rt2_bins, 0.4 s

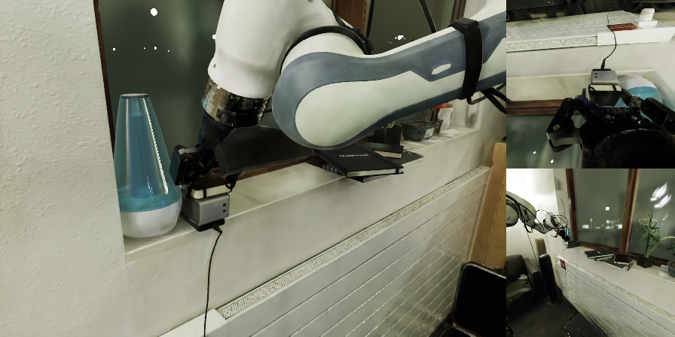R 770 391 65, 49 -5 -87, 10 100 -1, 80. Camera 317 683 278, 72 -62 -31, -65 -76 0

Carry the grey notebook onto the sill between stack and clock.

0 128 128 128 128 128 128 24
